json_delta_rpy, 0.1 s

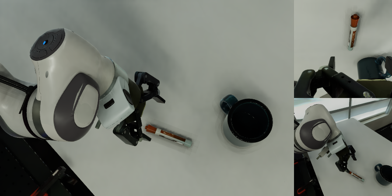R 443 -184 113, 24 -49 -83, 90 44 0, 87. Camera 289 -318 1002, 19 20 -96, 72 -70 0

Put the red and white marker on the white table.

{"done": true}
